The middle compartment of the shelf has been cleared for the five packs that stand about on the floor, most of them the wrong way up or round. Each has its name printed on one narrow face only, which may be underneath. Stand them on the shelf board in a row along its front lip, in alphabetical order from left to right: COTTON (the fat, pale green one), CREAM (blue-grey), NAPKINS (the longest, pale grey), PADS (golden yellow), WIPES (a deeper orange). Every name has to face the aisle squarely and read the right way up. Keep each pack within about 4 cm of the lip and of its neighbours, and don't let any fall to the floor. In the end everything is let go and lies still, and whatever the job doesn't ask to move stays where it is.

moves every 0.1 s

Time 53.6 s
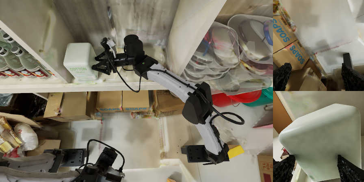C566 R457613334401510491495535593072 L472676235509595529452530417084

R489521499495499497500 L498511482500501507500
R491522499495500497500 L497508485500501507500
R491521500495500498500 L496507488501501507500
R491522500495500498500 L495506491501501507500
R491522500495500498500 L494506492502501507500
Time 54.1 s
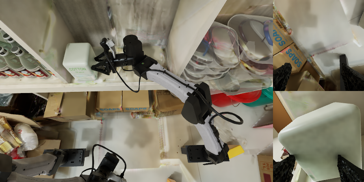C566 R457613333401510491495536593072 L473679230508596527450527418084

R492520500496499498500 L494506492502501508500
R494512500 L494506492502502508500
R498501500 L494505493502502507500
R501493500 L493503496502501507500
R501491500 L493502498502500506500
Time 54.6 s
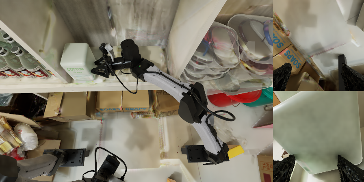C566 R455621333401513490496541591072 L474681227507596526448526419084

R501492500 L493501500503500506500
R501493500 L493501500503500506500
R501496499 L492501500503500507500
R501497499 L492501500503500507500
R501498499 L491500502503500506500
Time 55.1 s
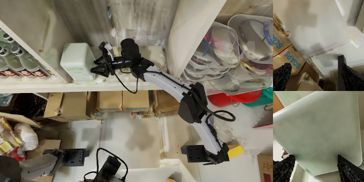C566 R455619333401512490496540591072 L475682226506596526448526419084

R501498500 L489500504503500506500
R501498500 L489500504502500505500
R501498500 L492500503502500504500
R501498500 L495499502
R501498500 L497500501
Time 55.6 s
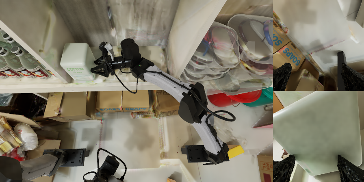C566 R455619333401512490496540591072 L472682226501596528447525419084

R501498500
R501498500
R501498500
R501498500
R501498500
R501498500
R501498500
R501498500
R501498500
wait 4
R510495498 L502506491498500501511
R519491495501500501500 L503513481496499502511
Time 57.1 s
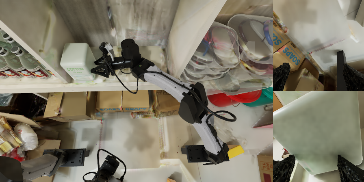C566 R456620333401513490496541591072 L471682226500596529446524419091

R523480486501500500500 L504519471494499503506
R523465480503500502500 L508521465493498502500
R518463484504500503500 L510516470493498500500
R518470478506499501523 L510516471493498500500
R517482473506498498523 L508516471493498500500
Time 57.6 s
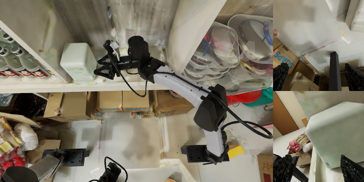C566 R464608325401512490496539592087 L471690216494597525445518419094

R518493467506497495513 L508519468493499501500
R518503464507496493500 L507519468493499501500
R516511458508495491500 L507519468493499501500
R514519454508493490500 L507518469493499500500
R509521465506495491500 L506514476494499500500
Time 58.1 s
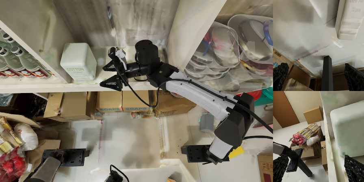C566 R472605310403518486492531595094 L472697206490597521443512419094

R510525468506495491500 L505514476494499500500
R513529468507495490500 L505516474494499500500
R516532462507494489500 L505519470494500501500
R511524470506495491500 L504515476495500501500
R512523469506494492500 L504515476495499501500
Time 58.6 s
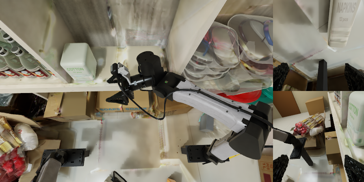C566 R477611298406528482489523597094 L473703198488598518442508419094

R514526469506494492500 L504515475495499501500
R518534462506493490500 L504519471494499501500
R512527470505494491500 L502515477495500501500
R512526470505493492500 L501515477495499501500
R514529470506493491500 L502516475495499501500
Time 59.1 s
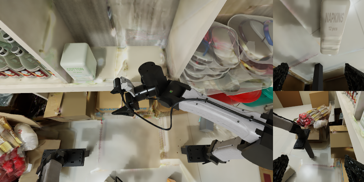C566 R482617287409535478483516597094 L473709191487598516442505419094

R519536464506492490500 L503520471494500501500
R514529471505494491500 L502516477495500501500
R515529471505494492500 L501514481495500501500
R516530470506493491500 L501513482496500500500
R520536464506492490500 L502516479496501500500
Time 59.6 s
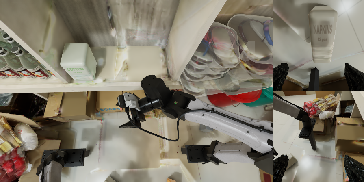C566 R488625276414544475477510597094 L473714184486598514441503420094

R514529473504493492500 L501513483497501501500
R515530473505493492500 L501509488497500501500
R517533472505493491500 L501504494497499500500
R521538465506492490500 L501503496497499500500
R516530473504493491500 L501503496
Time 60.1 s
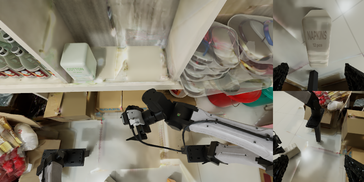C566 R494634265419551471469505595094 L474716181486598513440502420094

R516530475505493492500 L500503497
R518532474506493492500 L500502498
R522539466506491490500 L500502499
R517529474505493492500 L499502500
R516528476505493492500 L498502501
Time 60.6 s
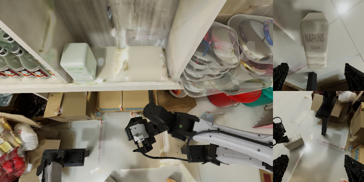C566 R499643255425558468461501592094 L474717179486599510440500420094

R519531475506492492500 L498501502
R524538468506490490500 L498501502
R519531475505492492500 L498501502
R519530477505492492500 L498501502
R520531476506492493500 L498501502
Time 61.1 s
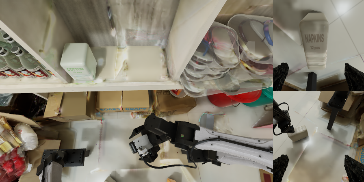C566 R505651246433566466453497588094 L474717179486598510440500420094

R524536470506490492500 L499500502
R519528477505492493500 L499500502
R517525479506492495500
R517526478506492495500
R523533471507490494500
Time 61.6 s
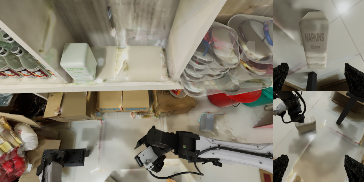C566 R513661235442573463443496582094 L474717180486598510440500420094

R517526480505492495500
R517525481505493496500
R517525480506492496500
R523532473506490495500
R518526481505492495500
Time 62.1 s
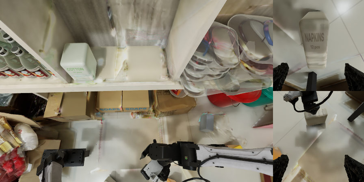C566 R521670226450578461434495575094 L474717180486598510440500420094

R518526483505493496500
R519528481506492495500
R526535474506490493500
R521530482505493493500
R521531484505494493500
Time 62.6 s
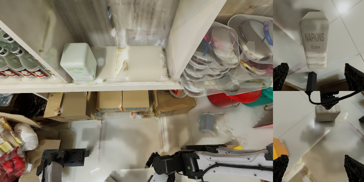C566 R527677218457581461426492566094 L474717180486598510440500420094

R524533483505494493500
R530539478506492491500
R525533485505495492500
R523531486505495492500
R524530485505495493500
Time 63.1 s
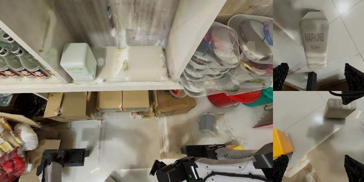C566 R535686209465585461418492557094 L474717180486598510440500420094

R531536479506493492500
R528531487505495492500
R527530488505496493500
R526529486505495494500
R534535481506492493500
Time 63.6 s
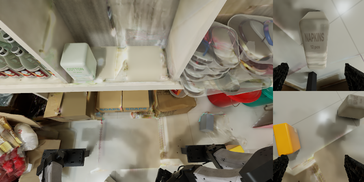C566 R544695201474589462411494546094 L474717180486598510440500420094

R529530488505495493500
R528528491505496494500
R529528489506495494500
R535532487507493494500
R532529492506494494500
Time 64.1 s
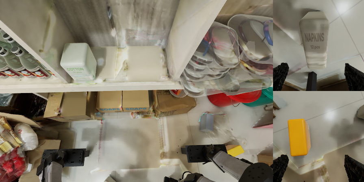C566 R554702193483591463406496535094 L474717180486598510440500420094

R527525498506496495500
R524522502506497495500
R525522504507496494500
R524521506507497494500
R521519508507498495500
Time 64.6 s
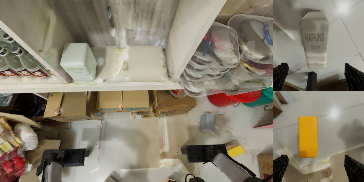C566 R561708189488593465404498527094 L474717180486598510440500420094

R518517508506498495500
R517516509506498495500
R517516509506498495500
R517516508506498495500
R517516508507498495500
